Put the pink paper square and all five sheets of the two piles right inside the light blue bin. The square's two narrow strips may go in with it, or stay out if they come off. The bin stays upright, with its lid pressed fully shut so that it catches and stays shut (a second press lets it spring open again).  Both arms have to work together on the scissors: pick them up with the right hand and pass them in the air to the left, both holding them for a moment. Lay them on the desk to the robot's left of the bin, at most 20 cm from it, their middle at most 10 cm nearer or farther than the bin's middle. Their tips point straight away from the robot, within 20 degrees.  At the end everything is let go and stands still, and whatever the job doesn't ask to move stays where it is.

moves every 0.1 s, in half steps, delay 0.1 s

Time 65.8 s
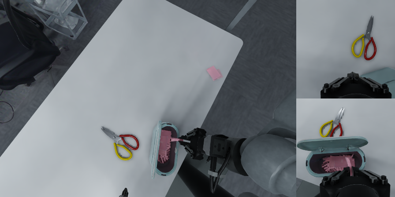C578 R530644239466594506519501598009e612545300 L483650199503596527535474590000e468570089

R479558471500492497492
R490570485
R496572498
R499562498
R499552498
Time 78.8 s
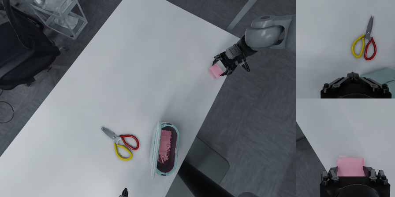C578 R594684326500600499450501587067e653547290 L483650199503596527535474590000e468570089

R500500500500500500490
hold
R485490479501506502504
R469482456500512503500
R450476440497512507500
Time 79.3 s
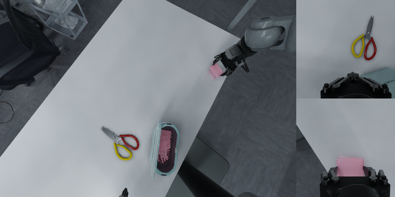C578 R593683324500600500454500589067e654547289 L483650199503596527535474590000e468570089

R450476442499512508490
R452478441497512507490
R453478440497512507504
R452476441499512506500
R452476438499512506500
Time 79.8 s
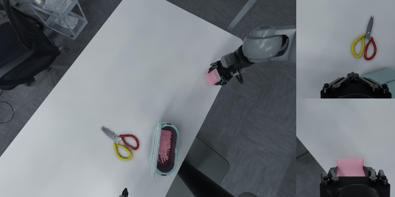C578 R583677311496600499465499594067e657548288 L483650199503596527535474590000e468570089

R456476441499510506490
R467476445501510502490
R467476445501510502504e440428508
R465476444500510500500e441436507
R465478444498510501500
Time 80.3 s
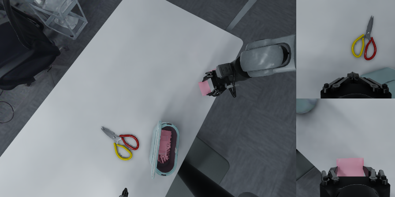C578 R571671297490600499478498597067e647535289 L483650199503596527535474590000e468570089

R463478443500510503490
R462478442500510503490e458468503
R460478440500510503504e456468504
R462478442500510503500
R460478440498510504500
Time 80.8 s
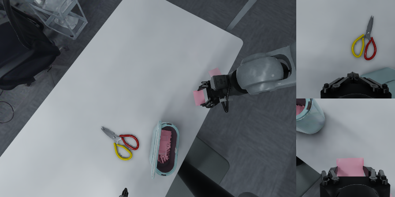C578 R562666285488599500488498599067e638528290 L483650199503596527535474590000e468570089

R460478440498510504490e446466499
R460478440499510506490e428450494
R465480444501510502504
R464482442501510502500
R459484438500510503500e419462489
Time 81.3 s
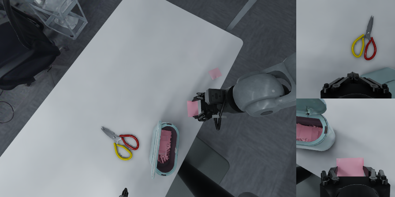C578 R551660270483599501502499600067e625521290 L483650199503596527535474590000e468570089

R462486436500508503500e412460486
R464492442502504499490
R464496438500502500504
R461500437
R463502433500500500500
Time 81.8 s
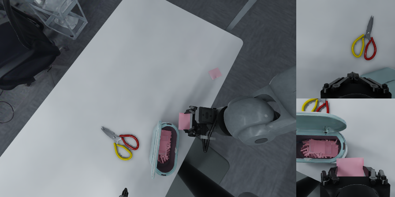C578 R540657256481598503510500599067e606515288 L483650199503596527535474590000e468570089

R461504434500500500490
R461504434500500500490
R461504437500502500504
R461504437
R460512440500500500500e431534495
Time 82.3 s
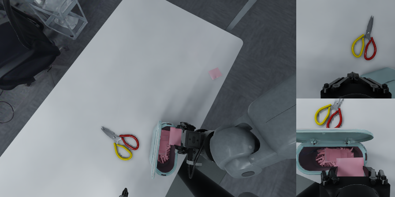C578 R530657241480598503514500599067e587517285 L483650199503596527535474590000e468570089

R462522442500502500500e433550498
R477546457
R490564478497498500490
R497570492
R498562497500500497504e474566516
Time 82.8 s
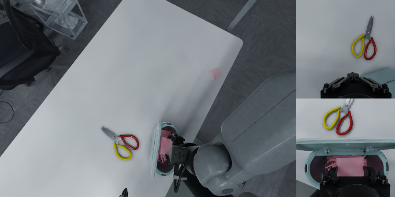C578 R523666232479598503515500599067e573527284 L483650199503596527535474590000e468570089

R496548498e484562516
R499528496
R499522498497500500490
R496522501
R498524501500502500504
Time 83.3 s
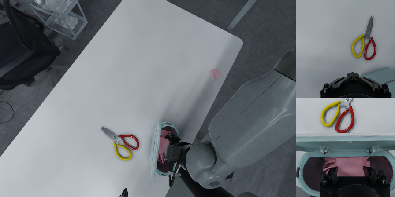C578 R521675232479598503514500599067e569537286 L483650199503596527535474590000e468570089

R497520500
R499518498e497526507
R498516501e501526509
R499514498499500498490
R499514498500500500504
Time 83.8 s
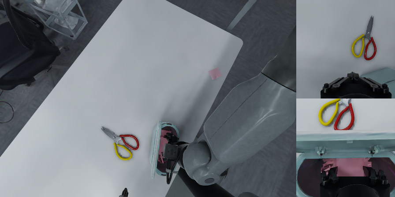C578 R521680232479598503515500599067e568541287 L483650199503596527535474590000e468570089

R497510500
R502506499500500500514
R500504500499500498512
R502502499499500498509
hold
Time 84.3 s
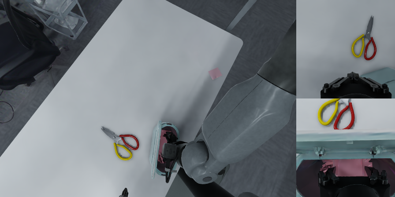C578 R520681233479598503515500599077e568542287 L483650199503596527535474590000e468570089

hold
hold
R508454497
R517408496
R514380502
R516378509e589438519
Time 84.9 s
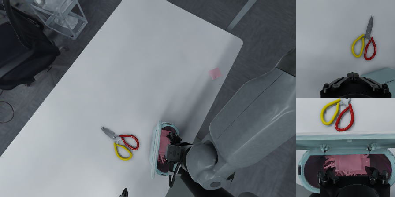C578 R523671232481598502515500599078e573536288 L483650199503596527535474590000e468570089

R523418530501508504500e596472528
R530458547500516503500
R543488558500520500500
R542494561500520500500
R542496561497518500500e598522524
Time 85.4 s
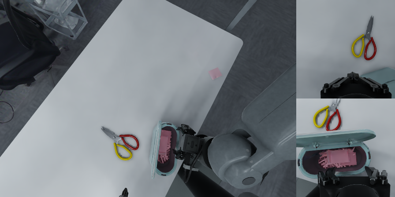C578 R531657241481598505524500597078e594529293 L483650199503596527535474590000e468570089

R542496561497518500500e601526522
R541498559498520501500
R543500558500518500500
R543502558499518498500
R543504558497520500500
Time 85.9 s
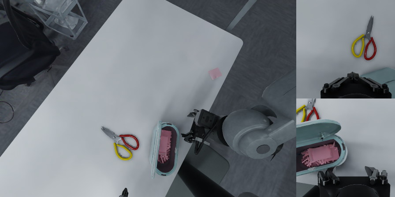C578 R542657255483598507538500593078e615534297 L483650199503596527535474590000e468570089

R542510561498520501500e595534497
R542514561500520500500
R543518558497520500500
R542520556497520500500
R541524555498520501500
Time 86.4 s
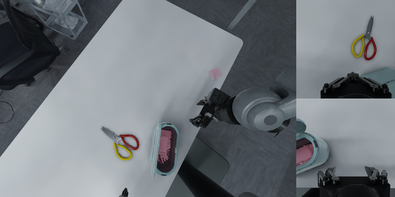C578 R553660269485599508551501586078e636541295 L483650199503596527535474590000e468570089

R542526553500518500500
R542526553499520498500
R542526553499520498500
R542524556498518501500
R542526553498518501500
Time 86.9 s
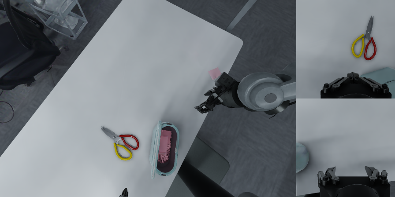C578 R562666281487599510562500578078e650549292 L483650199503596527535474590000e468570089

R541526555498522501500e554542472
R542526553499520498500e548542471
R541524555500518500500
R542526553498520501500
R546530551497520500500
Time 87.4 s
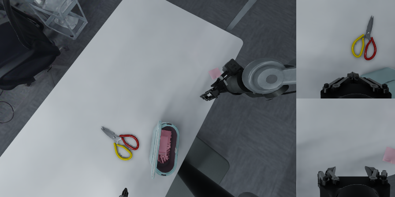C578 R573673295489599511574501567078e664561284 L483650199503596527535474590000e468570089

R543528555499520498500
R542526553500518500500
R543526555500518500500e523528477
R544528552497518500500
R543526555499518498500
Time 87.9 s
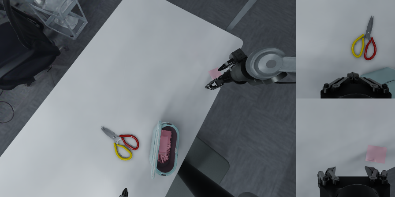C578 R584679308492599511584501555078e670569278 L483650199503596527535474590000e468570089

R541524552500518500500
R534520542500514500500
R530518533499512498500e496486505
R518510519499506498500e494480509
R517508517500504497500
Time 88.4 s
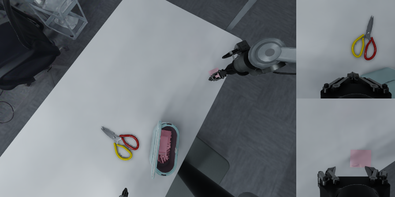C578 R592684318493599511590501544078e672570277 L483650199503596527535474590000e468570089

R514508517502504499500
R515508519500506500500
R512508514
R512508511499504498500e495488506
R511506509e495488506
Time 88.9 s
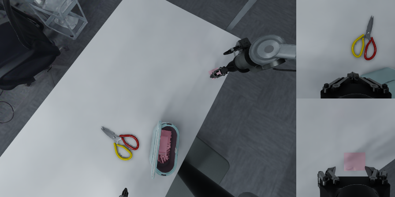C578 R594686321494599511591501541078e671568278 L483650199503596527535474590000e468570089

R511504512502504499500
R510506510
R507504510
R505502507
R504502502
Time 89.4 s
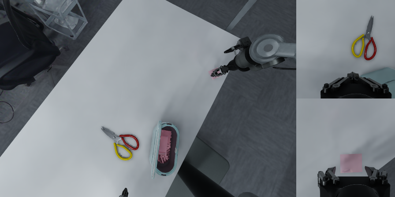C578 R596687323495599512592500539078e670567278 L483650199503596527535474590000e468570089

hold
hold
R500506503501500502500
R499510506505498504500
R502512506507498503500
R501512502507498503500
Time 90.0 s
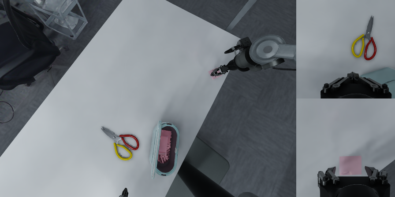C578 R596688325493599514592500540078e671567278 L483650199503596527535474590000e468570089

R500512503508498504500
R498512501508498504500
R500514497e498490504
R499514498e491484511
R502510499
